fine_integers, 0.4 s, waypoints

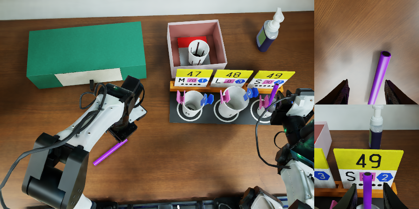R 322 -371 161, 96 -7 -29, -6 -100 4, 25. L 250 146 58, -9 14 -99, -71 -70 -4, 36. Camera 26 38 897, 35 -2 -93, -4 -100 1
32152,-37095,16131,24683,-342,18358,2504,24957,14619,5777,-28035,11619,2071,3623

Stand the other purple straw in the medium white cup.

32169,-37067,16139,24687,-343,18355,2616,23406,12955,5108,-26868,13446,3638,3682
